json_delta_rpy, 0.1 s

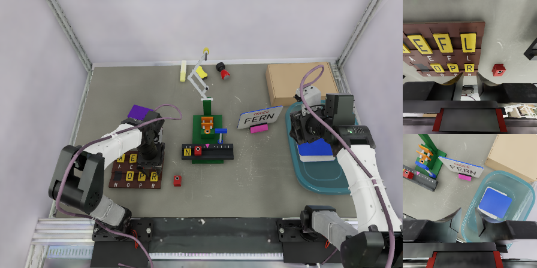R 272 -265 200, 64 31 -70, 44 -90 0, 39. L 196 218 41, 1 -1 -100, -3 -100 1, 35. Camera -167 8 959, 49 4 -87, 1 -100 -4

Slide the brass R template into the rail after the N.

{"right": {"grip": 0.44}, "left": {"position": {"x": 0.3, "y": 0.6, "z": -1.4}}}
